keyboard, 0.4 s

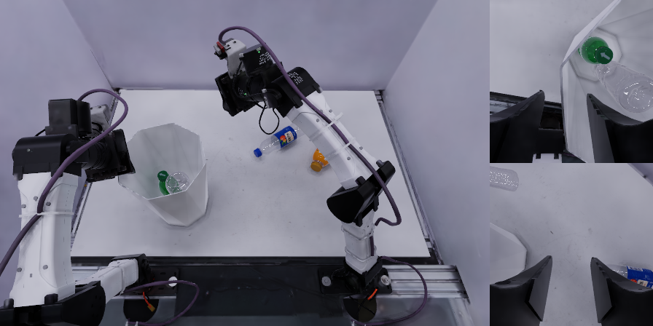R -36 539 518, -56 58 60, 74 2 67, 46. L -308 582 329, -4 86 52, 97 -10 23, 51. Camera 854, 0 86 51, 100 0 0

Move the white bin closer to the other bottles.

L> f10 w2 x1
